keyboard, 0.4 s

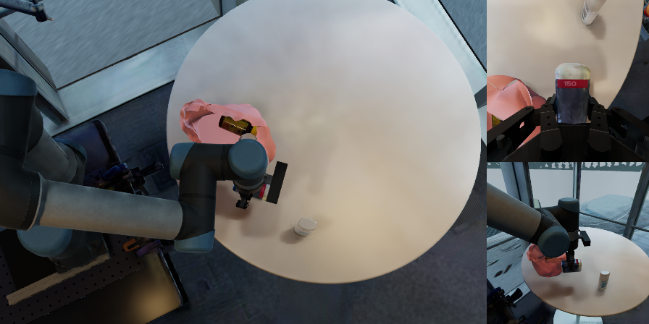R 11 1247 257, 1 100 -1, -28 0 -96, 39. Camera 1395, 0 97 25, 100 0 0

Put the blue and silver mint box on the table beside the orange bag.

> f26 s25 x39
